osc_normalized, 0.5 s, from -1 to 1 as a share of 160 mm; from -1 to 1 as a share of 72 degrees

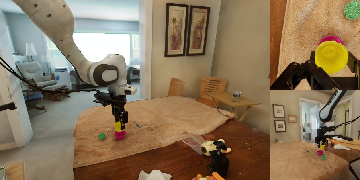R 534 45 92, 1 -2 -100, 16 99 -2, 60. Camera 202 -455 441, 63 73 -27, 75 -66 -1

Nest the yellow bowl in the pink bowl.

[-0.002, 0.000, 0.001, 0.000, 0.000, 0.000, 0.55]
